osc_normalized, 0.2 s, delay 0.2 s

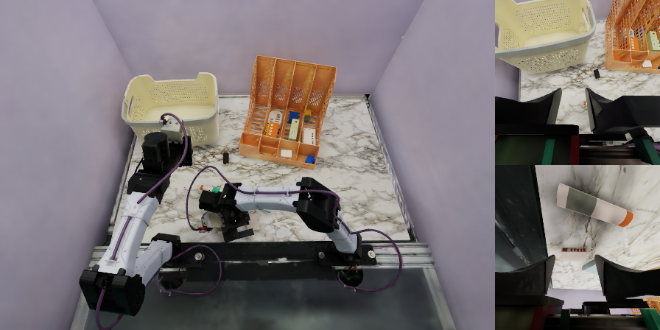R 114 51 31, -1 -2 -100, 97 25 -1, 85. L 308 259 231, 89 -14 -44, -15 -99 0, 53. Camera -173 45 944, 50 -1 -86, -1 -100 0

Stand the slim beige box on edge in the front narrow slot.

[0.001, 0.002, -0.014, 0.000, 0.000, 0.000, -1.00, 0.000, 0.000, 0.000, 0.000, 0.000, 0.000, -0.22]
